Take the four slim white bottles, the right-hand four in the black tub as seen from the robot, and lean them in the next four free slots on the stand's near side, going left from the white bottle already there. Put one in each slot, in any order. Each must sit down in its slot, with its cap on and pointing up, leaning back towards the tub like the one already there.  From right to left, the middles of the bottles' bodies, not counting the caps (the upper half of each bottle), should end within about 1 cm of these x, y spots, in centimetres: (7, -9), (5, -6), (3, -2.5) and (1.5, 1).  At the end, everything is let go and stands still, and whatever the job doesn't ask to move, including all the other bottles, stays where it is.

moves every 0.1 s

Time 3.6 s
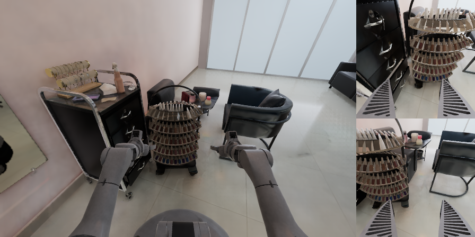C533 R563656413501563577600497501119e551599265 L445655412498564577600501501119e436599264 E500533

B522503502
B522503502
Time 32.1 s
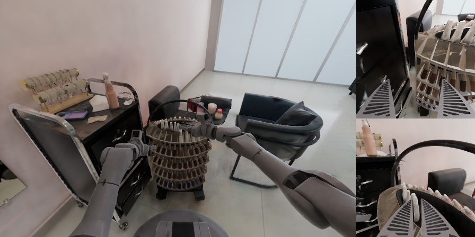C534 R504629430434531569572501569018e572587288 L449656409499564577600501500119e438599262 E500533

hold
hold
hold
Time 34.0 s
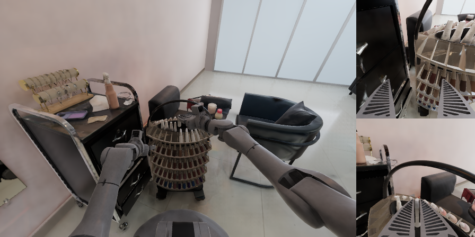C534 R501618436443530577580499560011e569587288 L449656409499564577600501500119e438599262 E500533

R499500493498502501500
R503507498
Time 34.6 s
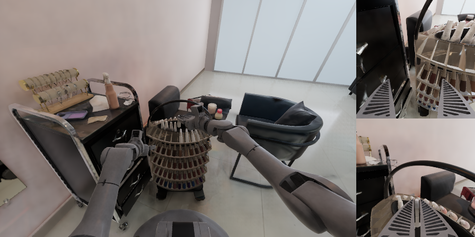C533 R501619435444531577581500559011e570588287 L449656409499564577600501500119e438599262 E500533

hold
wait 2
R497497495494504499500
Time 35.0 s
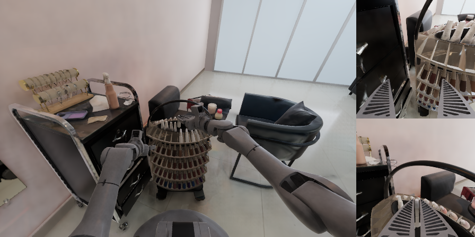C533 R501619435445532577582501558011e569588287 L449656409499564577600501500119e438599262 E500533

R494492491487507498500
R489494486485507498500
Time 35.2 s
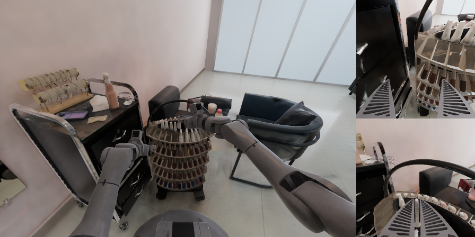C533 R501619433448538577584505554011e569588287 L449656409499564577600501500119e438599262 E500533

R488498486485507498500
R487504488485508499500
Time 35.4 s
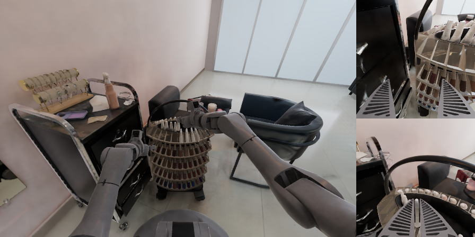C533 R499620430455549574588511547011e564587289 L449656409499564577600501500119e438599262 E500533

R487508489485508499500
R487513490485507499500
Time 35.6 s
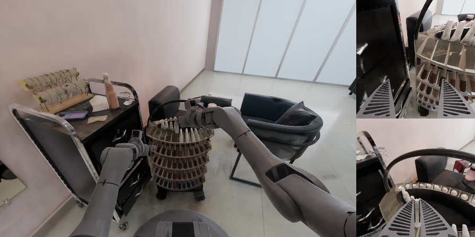C533 R498622428458555572590514542011e559585291 L449656409499564577600501500119e438599262 E500533

R489517492485507498500
R492519495485507498500
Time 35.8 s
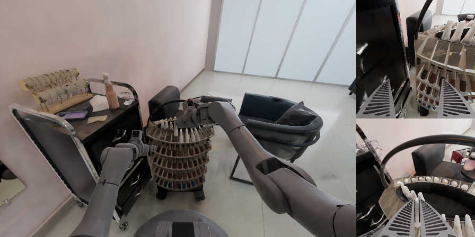C533 R497626427463563568592517535011e553582294 L449656409499564577600501500119e438599262 E500533

R493520496485507499500
R495519498485508499500
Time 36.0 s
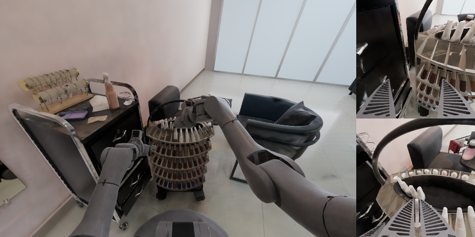C533 R496632426467572561594521526011e545575298 L449656409499564577600501500119e438599262 E500533

R495517499485508498500
R495510501491504499500
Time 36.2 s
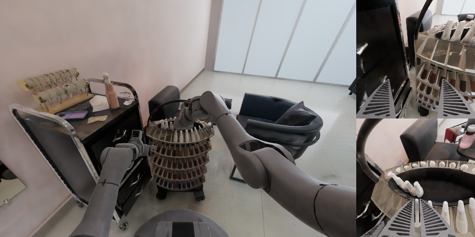C533 R496637425471578555596522519011e541569302 L449656409499564577600501500119e438599262 E500533

R494503502
R499502503
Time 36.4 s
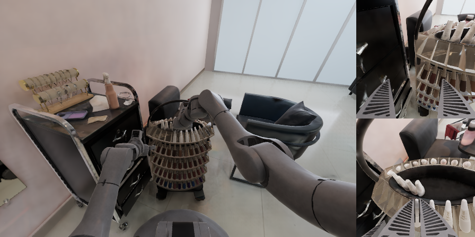C533 R495638425471579554596523518011e540567303 L449656409499564577600501500119e438599262 E500533

R500502503e507502501
R501501502e508502502
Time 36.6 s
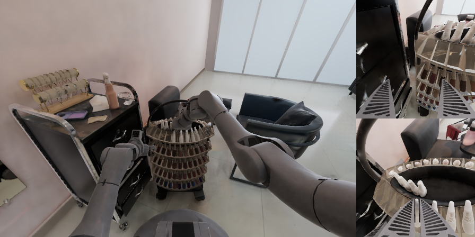C533 R494638425470579554595524519011e541568304 L449656409499564577600501500119e438599262 E500533

R506502503
R505500501501500498510
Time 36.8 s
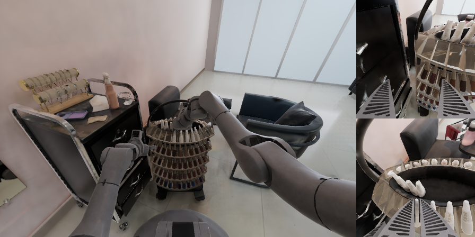C533 R495638426471579554596523518011e542568304 L449656409499564577600501500119e438599262 E500533

R502498499501500499510
R501498499500500499507
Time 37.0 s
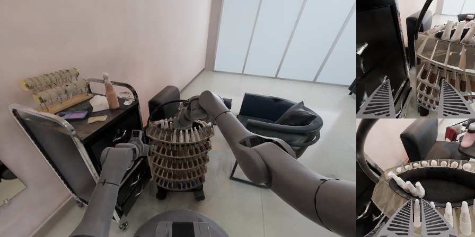C533 R495637426471578555596523519018e542568303 L449656409499564577600501500119e438599262 E500533

hold
hold
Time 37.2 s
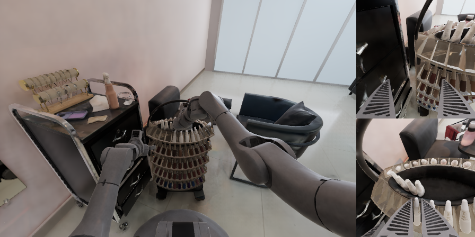C533 R495638425471579554596522518018e542568303 L449656409499564577600501500119e438599262 E500533

R501498501
R501498501
R500498501
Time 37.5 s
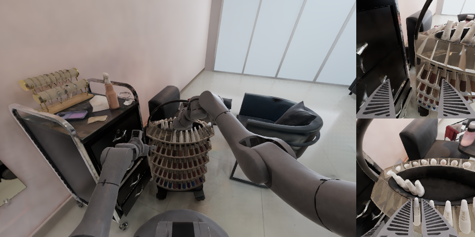C533 R495638425471579554596522518018e542568303 L449656409499564577600501500119e438599262 E500533

hold
hold
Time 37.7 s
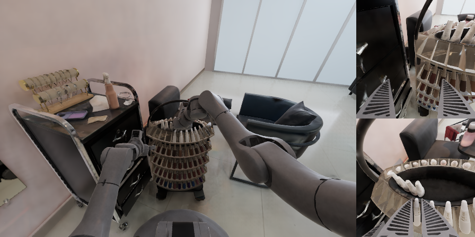C533 R495638425471579555596522518018e542568304 L449656409499564577600501500119e438599262 E500533

hold
R503493495505500498500
R506486491509500496500
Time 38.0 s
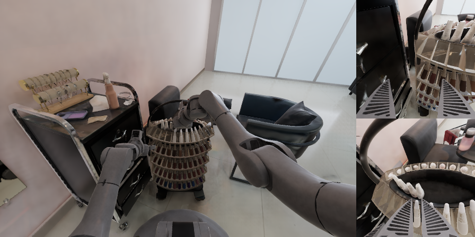C534 R496634425473576558596519519018e542572301 L449656409499564577600501500119e438599262 E500533

R510484479511500495540
R513483472512500495540
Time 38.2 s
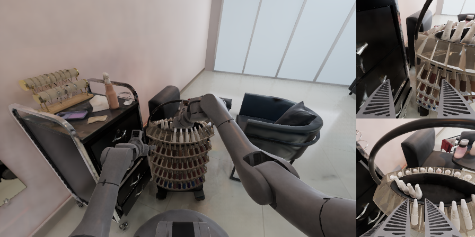C534 R498629422476572565597514520045e544579294 L449656409499564577600501500119e438599262 E500533

R516485464512499495540
R519489460512499494540e528540453
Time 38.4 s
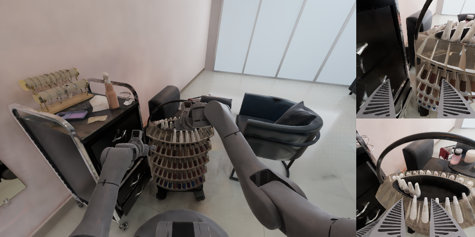C534 R501624415478567571597509522074e548587286 L449656409499564577600501500119e438599262 E500533

R519495464512500494540e533534455
R516498471512501495538
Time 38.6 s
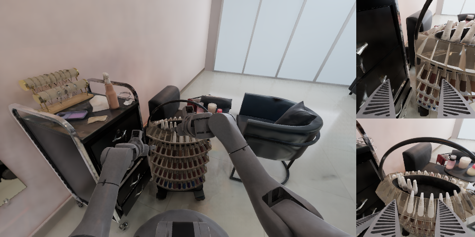C534 R503623410480563575597504523097e552592279 L449656409499564577600501500119e438599262 E500533

R510501483507501497523
R505503493502500499510
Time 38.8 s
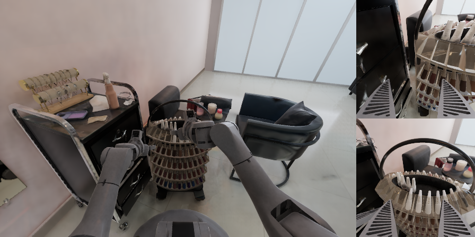C534 R505623406481559578597501523118e556596273 L449656409499564577600501500119e438599262 E500533

R502501499
hold
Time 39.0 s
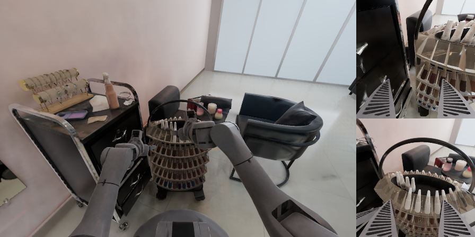C534 R506623406482559579597500523119e557596273 L449656409499564577600501500119e438599262 E500533

hold
hold
hold
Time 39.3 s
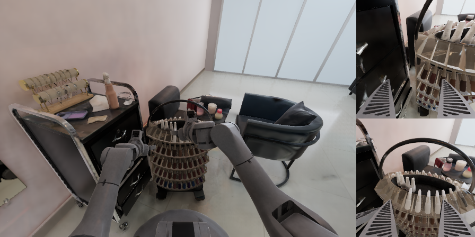C534 R506623406482559579597500523119e557596273 L449656409499564577600501500119e438599262 E500533

hold
hold
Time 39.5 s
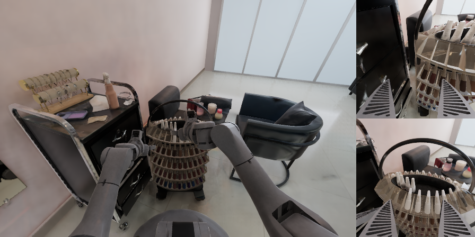C534 R506623406482559579597500523119e557596273 L449656409499564577600501500119e438599262 E500533

hold
hold
